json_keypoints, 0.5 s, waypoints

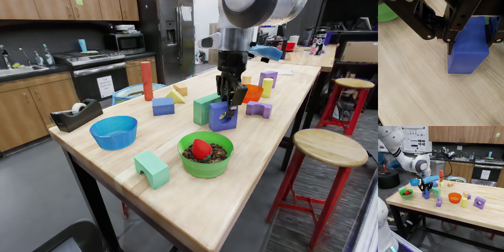R 446 17 55, 0 0 -100, 89 -45 0, 35. Camera 156 430 276, 65 -58 -48, -67 -74 -2
{"arm": {"points": [445.8, 16.9, 175.3, 420.9, 29.5, 55.4, 470.3, 4.8, 55.3]}}

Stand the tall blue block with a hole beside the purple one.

{"arm": {"points": [432.4, -0.4, 209.6, 423.6, 3.8, 89.6, 441.5, -5.1, 89.6]}}
